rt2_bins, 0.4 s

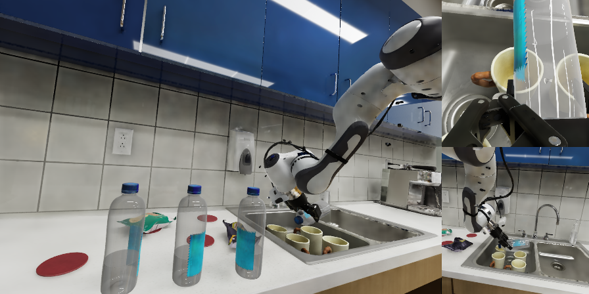R 586 -241 51, 10 -74 -67, -99 -15 2, 66. Camera 32 441 271, 91 -40 6, -40 -91 8

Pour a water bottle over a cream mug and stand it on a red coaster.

0 128 128 128 128 129 128 178
